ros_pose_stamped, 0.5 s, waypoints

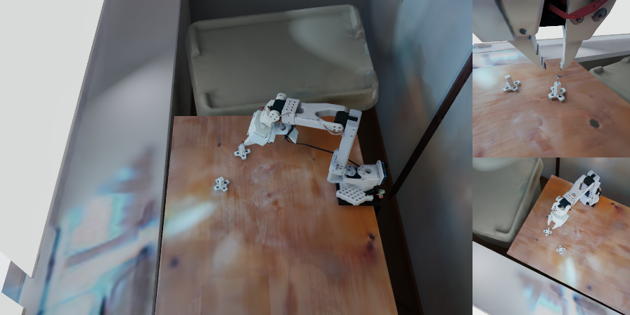R 245 -91 88, 40 -14 -91, -23 -97 5, 21. Camera 267 555 915, 1 -58 -82, -100 -2 0
pose: {position: {x: 0.2454, y: -0.0913, z: 0.0876}, orientation: {x: 0.970, y: -0.110, z: 0.210, w: 0.048}}
gripper: {position: 0.0214}

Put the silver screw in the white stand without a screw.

pose: {position: {x: 0.2549, y: -0.1038, z: 0.0843}, orientation: {x: 0.965, y: -0.162, z: 0.200, w: 0.039}}
gripper: {position: 0.0152}
